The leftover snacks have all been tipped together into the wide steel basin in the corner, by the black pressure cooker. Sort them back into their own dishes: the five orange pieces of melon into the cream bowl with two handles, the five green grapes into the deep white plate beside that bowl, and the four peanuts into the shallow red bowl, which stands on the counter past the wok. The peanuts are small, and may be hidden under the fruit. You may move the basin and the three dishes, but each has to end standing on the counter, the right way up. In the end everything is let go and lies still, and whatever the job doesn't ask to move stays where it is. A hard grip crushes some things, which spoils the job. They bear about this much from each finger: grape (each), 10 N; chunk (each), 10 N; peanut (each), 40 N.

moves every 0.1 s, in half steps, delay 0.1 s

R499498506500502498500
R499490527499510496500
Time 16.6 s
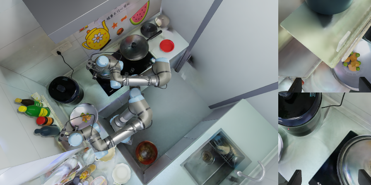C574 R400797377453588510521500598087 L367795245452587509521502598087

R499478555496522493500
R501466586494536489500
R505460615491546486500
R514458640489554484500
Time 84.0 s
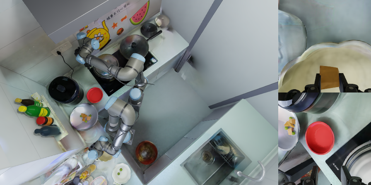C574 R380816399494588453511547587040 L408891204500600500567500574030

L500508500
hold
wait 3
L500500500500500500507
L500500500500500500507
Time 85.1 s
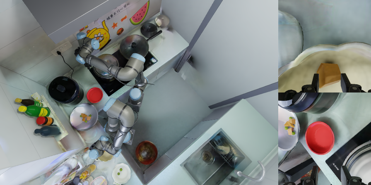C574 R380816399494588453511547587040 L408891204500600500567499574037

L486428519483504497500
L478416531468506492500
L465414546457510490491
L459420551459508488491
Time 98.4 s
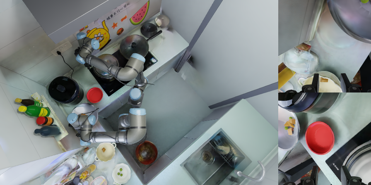C574 R380816399494588453511547587040 L370847253499596471548526584037

L387644648534498505500
L415628634531500504500
L443604608525500501500
L467566570516500499500
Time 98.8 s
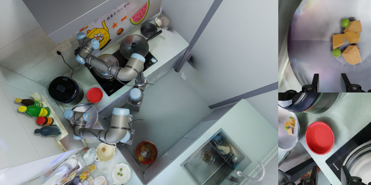C574 R380816399494588453511547587040 L352871278496600491548510587037

L486530531506500499500
L495506507
hold
hold
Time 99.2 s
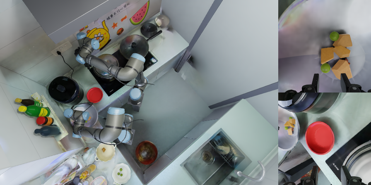C574 R380816399494588453511547587040 L351875281497600494548507588037

hold
L500500502500500500508
L500500502500500500508
L500500500500500500508
L500498500
L500498500500500500492
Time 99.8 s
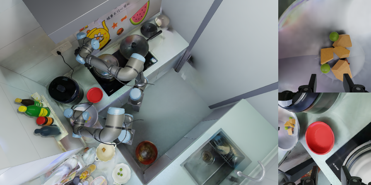C574 R380816399494588453511547587040 L351875282497600494548507588045

L500498500500500500492
L500500500500500500493
hold
hold
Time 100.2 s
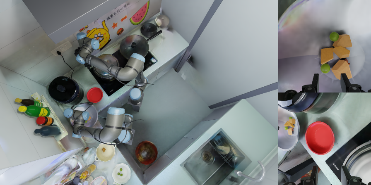C574 R380816399494588453511547587040 L351875282497600494548507588037

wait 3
L496526499
L487582497
L486632493
L492622491
L499566494
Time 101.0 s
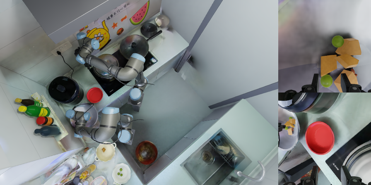C574 R380816399494588453511547587040 L349893281497600494548507588037

L502520498
hold
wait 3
L500500500498500500491
L500500500498500500491
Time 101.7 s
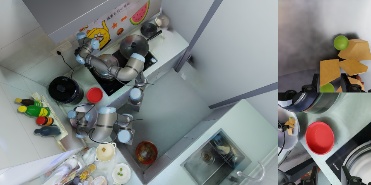C574 R380816399494588453511547587040 L349895280497600493548507588037

L500500502500500500491
hold
hold
hold
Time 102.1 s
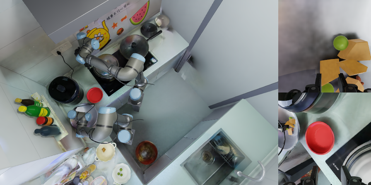C574 R380816399494588453511547587040 L349895281497600494548507588029

L500492498
L500486500
L500486500
L498494500
hold
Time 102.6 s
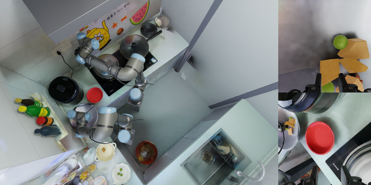C574 R380816399494588453511547587040 L349894281497600493548507588029

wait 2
L504476497
L505456497
L523420481510506510500
L536404468520512518500
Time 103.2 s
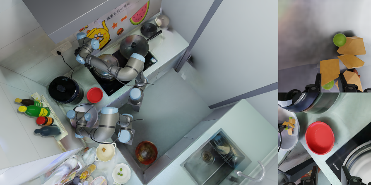C574 R380816399494588453511547587040 L350887280496600495548507587029

L557398448529516523500
L562408442529518521500
L572420432529518521500
L573426430527516523500
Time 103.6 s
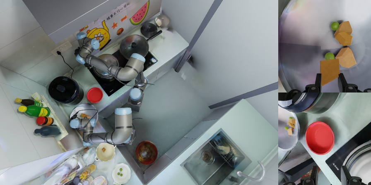C574 R380816399494588453511547587040 L361869269482597514558498582029

L576432425527516523500
L575432427527516523500
L575432427529518523500
L575432427529516523500
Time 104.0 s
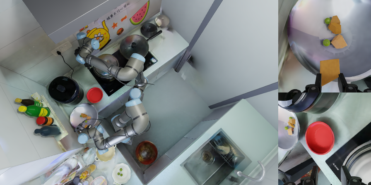C574 R380816399494588453511547587040 L375856256471590534566493574029

L547458451517510515500
L518482480506504507500
hold
hold
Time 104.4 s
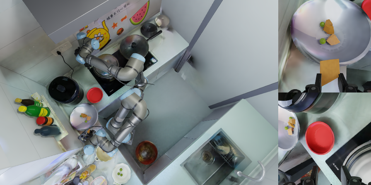C574 R380816399494588453511547587040 L381851249467585542570492571029

hold
L507508486496500499500
L526528446483498495500
L555552391465496491500
L590568351452494485500
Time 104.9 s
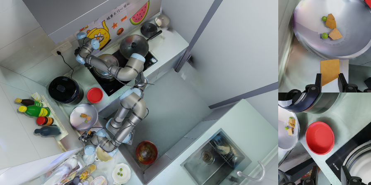C574 R380816399494588453511547587040 L385856240469589533569497572029

L621572334448494476500
L641568342451494469500
L646556368458494464500
L629540404469494468500
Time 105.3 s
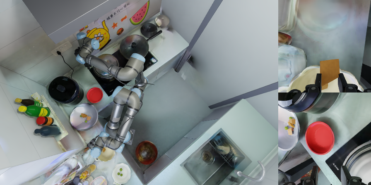C574 R380816399494588453511547587040 L410868212486599502567508574029

L588522443481496477500
L540508475492498489500
L509502494
hold
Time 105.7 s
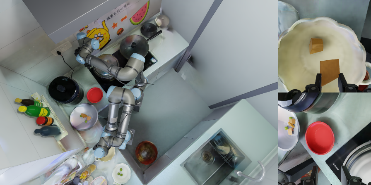C574 R380816399494588453511547587040 L421871205496600494567507574029

hold
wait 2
L499510496
L498538488
L498572480
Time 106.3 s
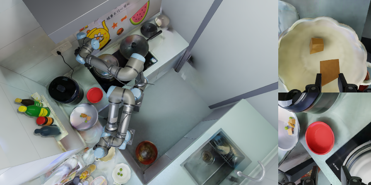C574 R380816399494588453511547587040 L420873204496600493567508574029

L498598482
L500602490
L502590502
L503560505
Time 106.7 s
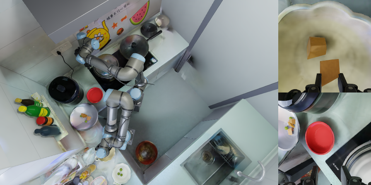C574 R380816399494588453511547587040 L420891201496600493567507574029

L503526504
L500504500
hold
hold
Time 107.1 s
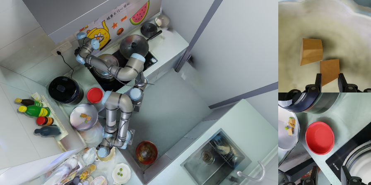C574 R380816399494588453511547587040 L421894202496600494567507574029

hold
L500498498500500500506
L500500500500500500506
L500500500500500500506
hold
L499478504
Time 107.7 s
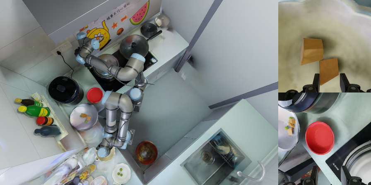C574 R380816399494588453511547587040 L421894202496600494567507574035

L495458507
L484424522489504488500
L475412536479510476500
L460406553471514469500
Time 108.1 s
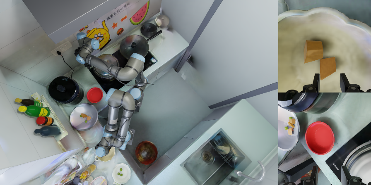C574 R380816399494588453511547587040 L418883206503599488569507572035

L453416559471512469500
L444426567471510467500
L443432569471512467500
L462460545481508479500
